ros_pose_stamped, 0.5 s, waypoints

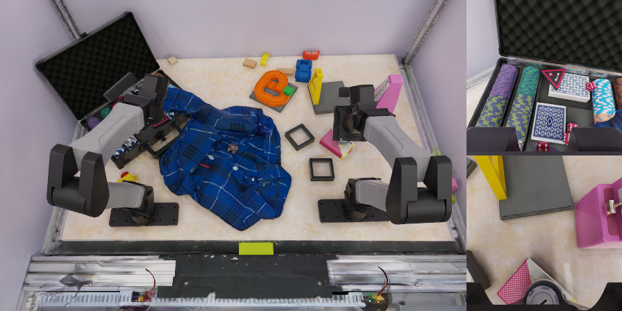R 222 -304 48, 53 -4 -85, -7 -100 0, 44. L 263 326 113, 52 59 -62, 77 -64 4, 12. Camera -325 20 950, 48 2 -88, -1 -100 -3
right_pose: {position: {x: 0.2223, y: -0.3043, z: 0.0480}, orientation: {x: 0.961, y: -0.034, z: 0.275, w: 0.012}}
right_gripper: {position: 0.0444}
left_pose: {position: {x: 0.2626, y: 0.3263, z: 0.1128}, orientation: {x: -0.811, y: -0.390, z: -0.402, w: 0.168}}
left_gripper: {position: 0.0125}

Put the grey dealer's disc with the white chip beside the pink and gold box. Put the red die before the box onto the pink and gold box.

right_pose: {position: {x: 0.2036, y: -0.3379, z: 0.0706}, orientation: {x: 0.955, y: -0.113, z: 0.274, w: 0.034}}
right_gripper: {position: 0.0319}
left_pose: {position: {x: 0.2571, y: 0.2944, z: 0.1642}, orientation: {x: -0.871, y: -0.256, z: -0.401, w: 0.123}}
left_gripper: {position: 0.0000}
